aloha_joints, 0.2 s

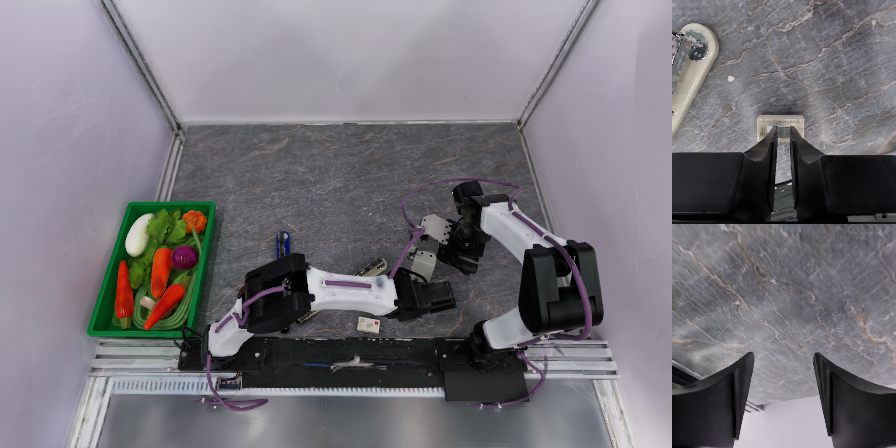R joints 7 86 50 -52 -2 -63, 234 -298 53, 4 4 -100, 94 -33 3, 62. L joints -80 123 89 -39 -30 -57, 132 -135 38, 53 -19 -82, -33 -94 0, 10. Camera -161 14 954, 48 2 -87, 1 -100 -2
[-1.398, 2.148, 1.560, -0.682, -0.515, -0.987, 0.12, 0.122, 1.508, 0.879, -0.901, -0.027, -1.100, 0.76]

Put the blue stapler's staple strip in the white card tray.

[-1.404, 2.167, 1.570, -0.670, -0.507, -0.986, 0.05, 0.122, 1.508, 0.879, -0.901, -0.027, -1.100, 0.77]
